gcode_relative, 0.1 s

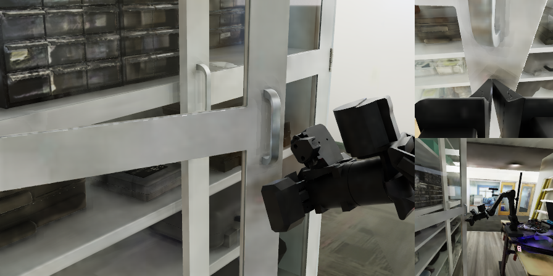R 478 73 96, 93 0 -37, 0 -100 -1, 0. Camera 66 650 398, 66 -70 -29, -73 -69 0

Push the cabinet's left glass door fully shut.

G91 G1 X5.1 Y-1.6 Z0.3
